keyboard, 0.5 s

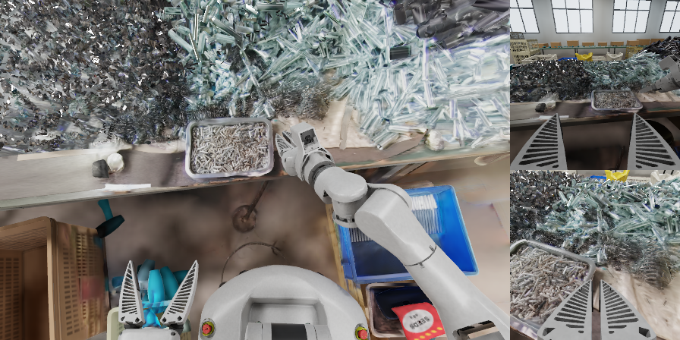R 59 754 332, -30 68 67, 92 1 40, 12. L -200 612 -14, -1 36 93, 100 1 0, 119. Camera 796, -2 95 30, 100 2 0

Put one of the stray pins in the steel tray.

R> d42 f9 w12 i4 q4 j2
